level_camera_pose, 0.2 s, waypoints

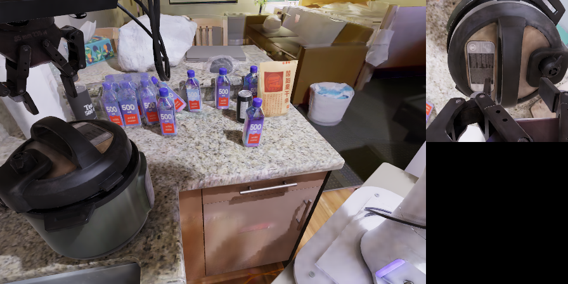R -255 173 329, -12 99 8, -54 0 -84, 60. Camera 522, 0 62 79, 100 0 0
R436543332488599508446500416060

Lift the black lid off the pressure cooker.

R431550335491599506446500416060
